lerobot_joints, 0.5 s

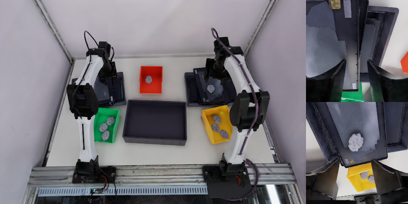R joints 3 113 108 -65 5 13, 425 -291 162, 35 -7 -93, -18 -98 1, 68. L joints -5 136 128 -67 -6 -16, 494 268 88, 28 7 -96, 21 -98 0, 45. Camera -174 -1 953, 52 3 -85, -1 -100 -3
{"right_j1.pos": 3.2, "right_j2.pos": 112.6, "right_j3.pos": 107.9, "right_j4.pos": -65.0, "right_j5.pos": 5.1, "right_j6.pos": 12.6, "right_grip.pos": 79, "left_j1.pos": -5.3, "left_j2.pos": 136.0, "left_j3.pos": 128.5, "left_j4.pos": -66.7, "left_j5.pos": -5.9, "left_j6.pos": -16.4, "left_grip.pos": 53}

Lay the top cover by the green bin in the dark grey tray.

{"right_j1.pos": 3.2, "right_j2.pos": 112.6, "right_j3.pos": 107.9, "right_j4.pos": -65.0, "right_j5.pos": 5.1, "right_j6.pos": 12.6, "right_grip.pos": 79, "left_j1.pos": -5.5, "left_j2.pos": 135.4, "left_j3.pos": 127.2, "left_j4.pos": -68.3, "left_j5.pos": -5.8, "left_j6.pos": -17.5, "left_grip.pos": 52}
